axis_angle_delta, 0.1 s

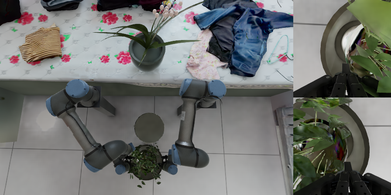R -544 -135 -545, 1 27 -96, 0 -96 -27, 0. L -546 133 -544, 0 -26 -97, 0 -97 26, 1. Camera -276 8 1126, 24 -1 -97, 0 -100 1

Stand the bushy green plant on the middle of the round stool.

right position: 0.0 -0.1 -1.1; rotation: -0.87 -0.49 0.00 0.2
left position: 0.1 0.1 -1.2; rotation: 0.89 -0.41 -0.17 0.2; gripper: 0.0
